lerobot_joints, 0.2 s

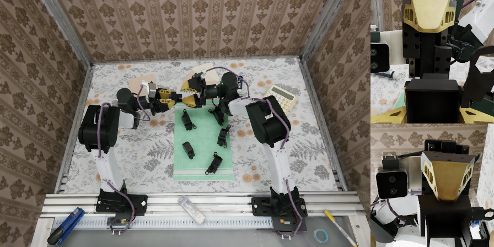R joints 25 132 81 64 -74 103, 400 59 180, -16 99 6, -4 5 -100, 78. L joints -4 115 50 77 77 -16, 386 111 171, 15 -99 5, -99 -14 8, 30. Camera -146 -2 943, 47 6 -88, 3 -100 -5
{"right_j1.pos": 24.8, "right_j2.pos": 131.9, "right_j3.pos": 80.9, "right_j4.pos": 63.7, "right_j5.pos": -73.8, "right_j6.pos": 103.5, "right_grip.pos": 82, "left_j1.pos": -4.2, "left_j2.pos": 115.4, "left_j3.pos": 49.7, "left_j4.pos": 77.3, "left_j5.pos": 76.7, "left_j6.pos": -15.8, "left_grip.pos": 32}

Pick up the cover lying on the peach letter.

{"right_j1.pos": 24.8, "right_j2.pos": 131.9, "right_j3.pos": 80.9, "right_j4.pos": 63.7, "right_j5.pos": -73.8, "right_j6.pos": 103.5, "right_grip.pos": 83, "left_j1.pos": -5.7, "left_j2.pos": 115.7, "left_j3.pos": 50.2, "left_j4.pos": 81.0, "left_j5.pos": 72.4, "left_j6.pos": -16.4, "left_grip.pos": 0}
